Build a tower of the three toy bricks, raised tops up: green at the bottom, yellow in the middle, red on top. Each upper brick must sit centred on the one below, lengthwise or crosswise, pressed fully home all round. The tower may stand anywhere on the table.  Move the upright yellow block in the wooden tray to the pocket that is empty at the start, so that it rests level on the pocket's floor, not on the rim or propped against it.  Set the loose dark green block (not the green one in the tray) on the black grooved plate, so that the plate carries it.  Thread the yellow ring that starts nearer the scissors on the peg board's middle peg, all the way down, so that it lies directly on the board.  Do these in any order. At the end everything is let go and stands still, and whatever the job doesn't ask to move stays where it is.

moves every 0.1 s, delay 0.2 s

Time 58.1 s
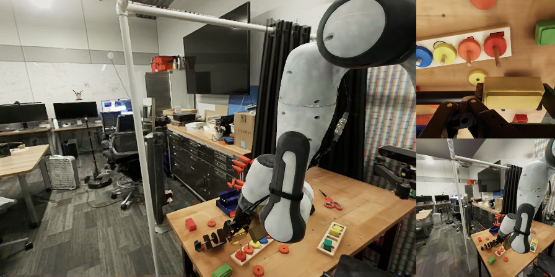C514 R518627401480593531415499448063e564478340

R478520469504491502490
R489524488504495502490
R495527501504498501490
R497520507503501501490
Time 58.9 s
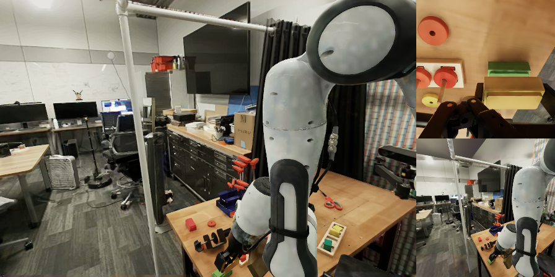C514 R512635386477593530422501437063e553483334

R492500507502502503490
R493502506502502502490
R495503504
R496503502
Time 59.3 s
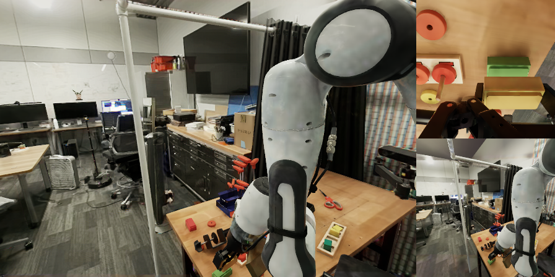C514 R511635388476592531422500438063e552484334

R498502500
hold
hold
R501498500
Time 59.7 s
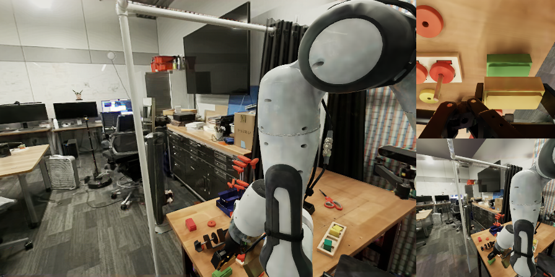C514 R510636388475591532421500439063e551485334

R502497500
R502497501
R502498500
R502498500
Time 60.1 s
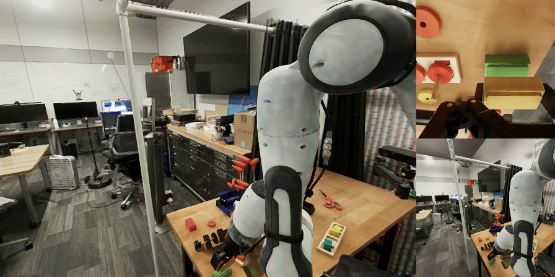C514 R510636388475591532421501439063e550485334

R501498499
R501498498
R499500500
R497502501
R495504503
R493506505
R492510505
R493515504
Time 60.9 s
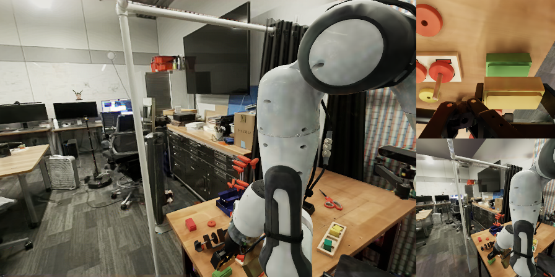C514 R509635389475591533421500439063e550486334

R495518503
R497519502
R497518502
R497516503
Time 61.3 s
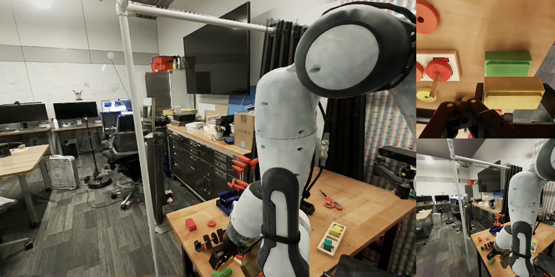C514 R508637389476591533421501439063e549487334

R496514503
R496513503
R496512502
R496512501
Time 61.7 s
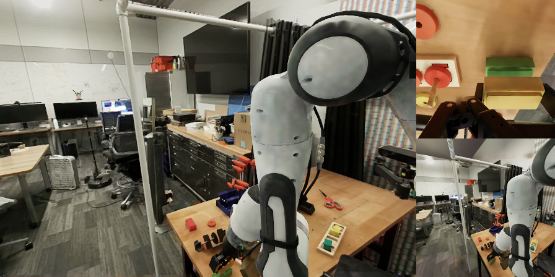C514 R509640389476591533421502439063e547489335

R496511501
R496511501
R496511502
R497511502
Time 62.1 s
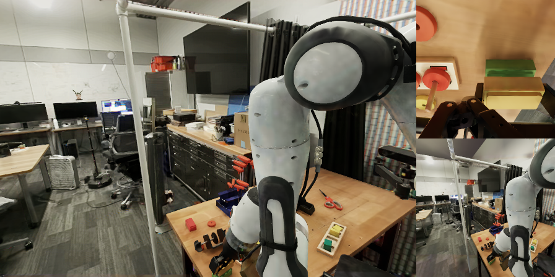C514 R508641389476591533421502439063e546490335

R497511502
R497510502
R496509501
R496508501
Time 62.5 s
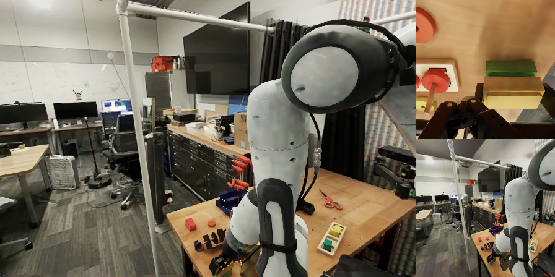C514 R508642390476591533421502439063e545491335

R496508501
R497507501
R499506502
R499503501
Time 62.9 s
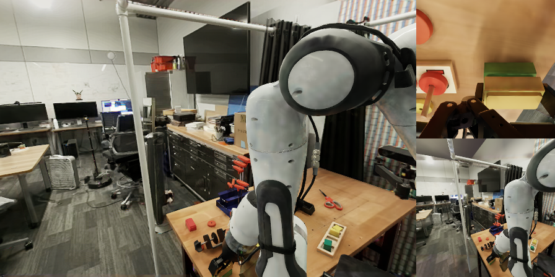C514 R508644390476591533421501439063e544492336

hold
R501501498
R501501498
R501501498
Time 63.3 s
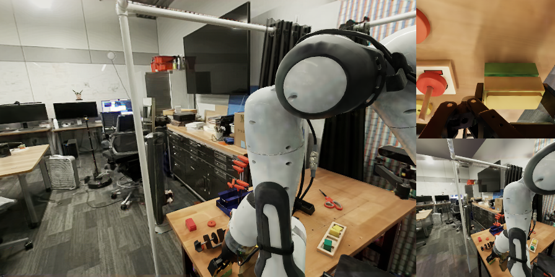C514 R507644390475591533421500439063e544493337

R501501498
R501501498
R501501498
R501501498
R501501498
R500502499
R500504500
R500505500
R500506500
R500507500
R500508500
R500508500
R500508500
R500508500
R500508500
R500506500
R500505500
R500505500
R500505500
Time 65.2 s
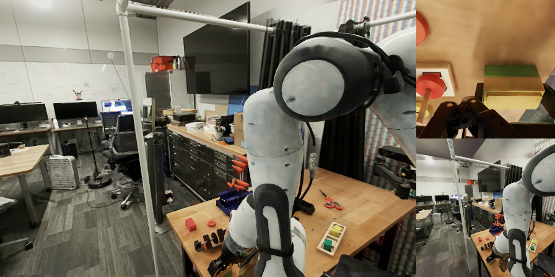C514 R507645390475591533421501439063e543494337

R500505500
R500505500
R500505500
R500505500
R500505500
R500505500
R500505500
R500502500
R500499500
R500499500499500500514
R500499500499500500514
R500499500499500500514
R500499501499500500511
R499496503
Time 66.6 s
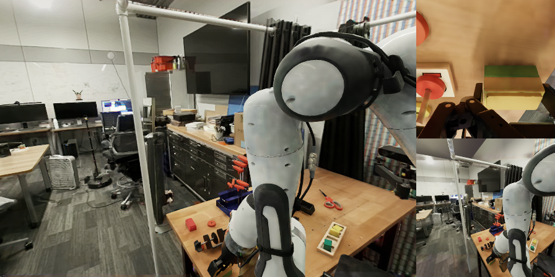C514 R507646390476592532421501438077e543494338

R498495504
R498495504
R498495502
R499496500
